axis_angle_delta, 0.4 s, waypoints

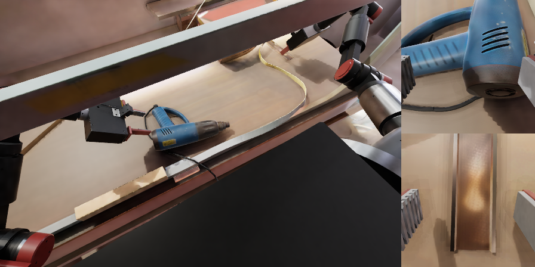R 573 -760 36, 45 3 -89, 6 -100 -1, 57. L 470 -32 116, -11 -73 -67, -99 16 0, 66. Base. Head -29 60. Camera 101 -29 613, 43 -24 -87, -50 -87 -1

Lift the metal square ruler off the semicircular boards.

right position: 2.1 -0.2 -1.5; rotation: -0.24 -0.18 -0.96 0.5; gripper: 5.6
left position: 0.0 0.0 0.0; rotation: 0.38 0.14 0.92 0.1; gripper: 6.5
base: 0.0 0.0 0.0
head: 0.1 -0.1
